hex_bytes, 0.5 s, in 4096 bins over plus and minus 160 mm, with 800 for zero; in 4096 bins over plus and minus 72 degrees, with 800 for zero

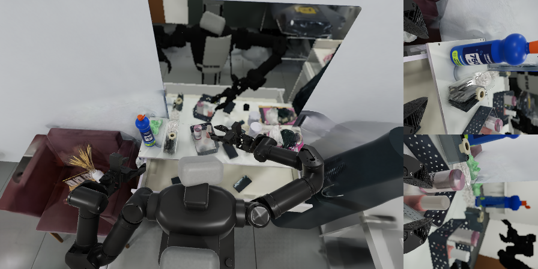R 73 1039 713, -73 34 60, 63 0 77, 51. L -333 1001 492, 26 56 79, 95 0 -32, 92. Camera 1129, 1 84 55, 100 -1 0

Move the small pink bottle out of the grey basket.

8057F7892800800800762800800800800800800000
